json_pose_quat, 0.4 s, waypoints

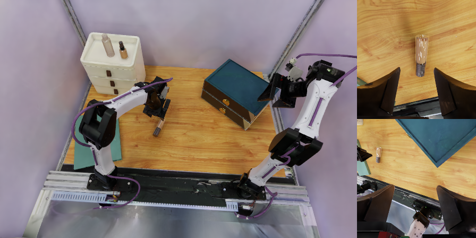R 313 -359 302, 45 45 -77, 6 -88 -48, 85. L 332 122 91, 27 -15 -95, -29 -95 6, 63. Camera -182 6 949, 51 1 -86, 5 -100 3
{"right": {"position": [0.313, -0.359, 0.302], "rotation": [0.246, -0.941, 0.030, -0.231], "gripper": 0.085}, "left": {"position": [0.332, 0.122, 0.091], "rotation": [0.054, 0.978, -0.142, 0.146], "gripper": 0.063}}

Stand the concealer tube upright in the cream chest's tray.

{"right": {"rotation": [0.246, -0.941, 0.030, -0.230]}, "left": {"position": [0.313, 0.116, 0.071], "rotation": [0.016, 0.983, -0.158, 0.088]}}
